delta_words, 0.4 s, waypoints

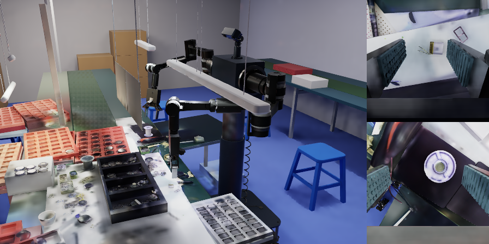R -226 754 2148, -12 98 -19, -85 0 53, 82. L -46 755 1362, -1 100 1, 13 1 -99, 51. Camera 896, 0 34 94, 100 0 0

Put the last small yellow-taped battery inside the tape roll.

R right 0 open 2 L left 15 down 14 near 13 ccw 1 tipright 1 open 3
